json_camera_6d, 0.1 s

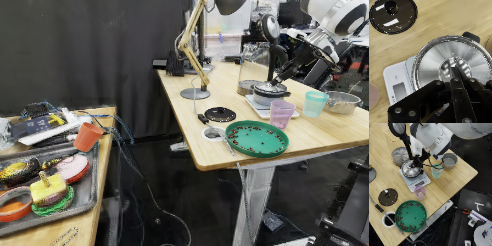R 355 -161 784, -58 61 54, 29 -47 83, 4. Camera 350, -1 -87 -49
{"arm": {"position": [0.355, -0.161, 0.784], "rotation": [-0.761, -0.642, -0.095, 0.290, -0.468, 0.835], "gripper": 0.004}}

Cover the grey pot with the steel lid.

{"arm": {"position": [0.355, -0.162, 0.781], "rotation": [-0.761, -0.642, -0.096, 0.291, -0.469, 0.834], "gripper": 0.000}}
